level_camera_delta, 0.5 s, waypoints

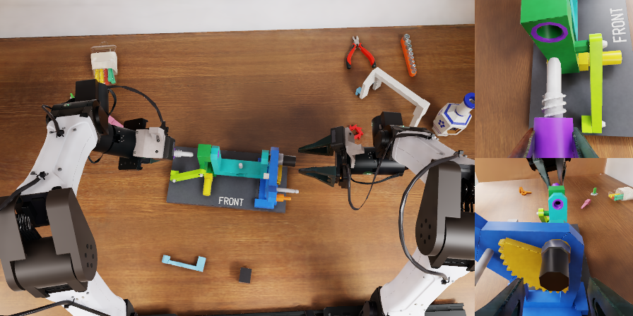R 146 772 296, -98 17 6, 7 4 100, 45. L -149 792 322, 65 75 11, -7 21 -97, 23. Camera 906, 1 93 36, 100 -1 0

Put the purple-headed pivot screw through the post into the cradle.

R500500500500500500501 L503487500505500498486
